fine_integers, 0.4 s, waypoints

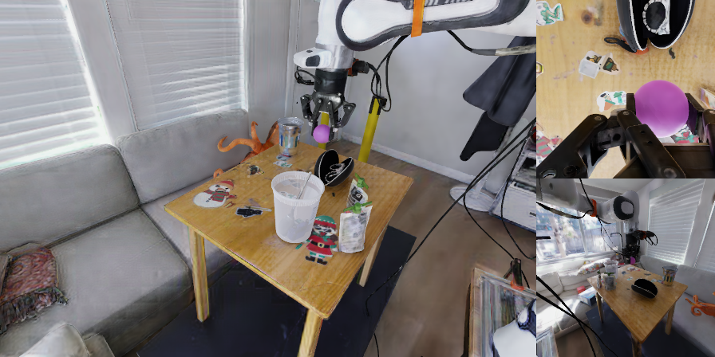R 594 -39 186, 1 -1 -100, -100 1 -1, 46. Camera 348 604 468, 46 -71 -53, -83 -55 2
59367,-3920,18551,22084,-22314,146,4627

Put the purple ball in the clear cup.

56820,13109,21776,22110,-22320,-135,4559
